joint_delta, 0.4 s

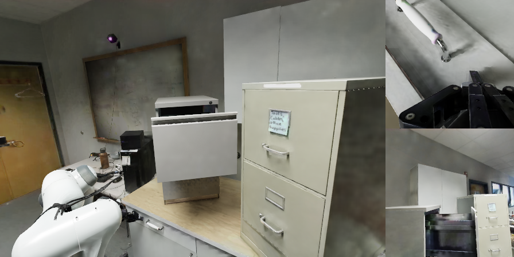R joints 73 80 -26 -77 -45 126 81, 536 380 -89, 69 -56 -46, 2 65 -76, 0. Camera -197 -536 781, 82 52 -23, 53 -85 -5

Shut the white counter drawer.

R485522499537500496477500
